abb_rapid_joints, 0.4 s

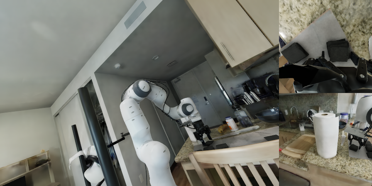R joints 0 -5 13 -139 1 134 98, 468 106 23, 0 0 -100, 100 4 0, 75. Camera -203 -599 346, 41 89 22, 87 -31 -38
MoveAbsJ [-0.4,-4.7,13.2,-138.6,1.4,134.2,98.5], vmax, fine, tool0;
g_MoveTo 74.6;

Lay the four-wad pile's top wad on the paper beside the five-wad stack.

MoveAbsJ [-1.0,-4.7,13.6,-138.9,1.7,134.3,98.5], vmax, fine, tool0;
g_MoveTo 74.1;
